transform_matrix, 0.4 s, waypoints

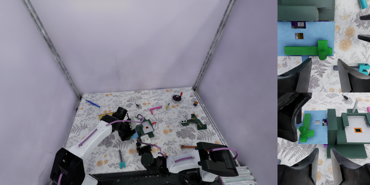R 218 35 127, 95 27 -13, 28 -96 1, 24. L 263 107 120, 12 -49 -87, -96 -27 2, 47. Camera -95 53 879, 70 -5 -72, -9 -100 -2
right matrix: 0.122 0.277 0.953 0.218 0.044 -0.961 0.273 0.035 0.992 0.008 -0.130 0.127; gripper: 0.024
left matrix: 0.241 -0.963 0.120 0.263 -0.831 -0.268 -0.487 0.107 0.501 0.018 -0.865 0.120; gripper: 0.047

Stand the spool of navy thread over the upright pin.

right matrix: 0.121 0.277 0.953 0.218 0.042 -0.961 0.274 0.035 0.992 0.007 -0.128 0.127
left matrix: 0.263 -0.933 0.246 0.291 -0.721 -0.359 -0.592 0.113 0.641 -0.022 -0.767 0.163; gripper: 0.048
